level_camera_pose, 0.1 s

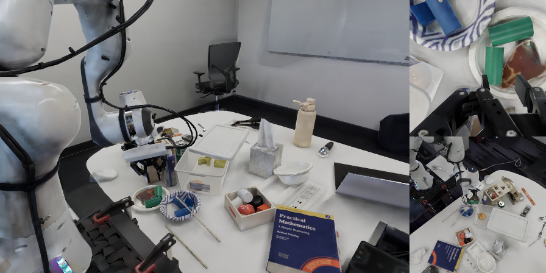R -205 555 782, 12 99 3, -98 12 -18, 37. Camera 649, -1 44 90, 100 2 0
R449639445512599503402512482037

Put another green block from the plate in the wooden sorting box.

R450647447512599503402512482038
